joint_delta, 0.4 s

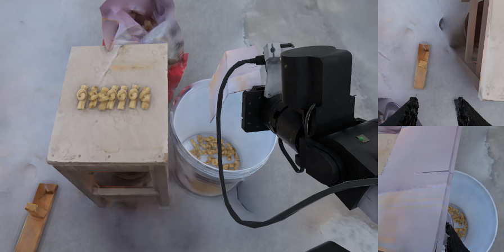R joints 13 58 39 -22 9 8, 311 -184 155, 76 2 -65, 2 -100 -1, 9. L joints 15 101 87 -64 4 20, 362 318 135, 21 -2 -98, -9 -100 0, 36. Camera 54 0 553, 46 -12 -88, -13 -99 7

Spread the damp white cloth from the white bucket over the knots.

R686521503455616628491 L500500500500500500499
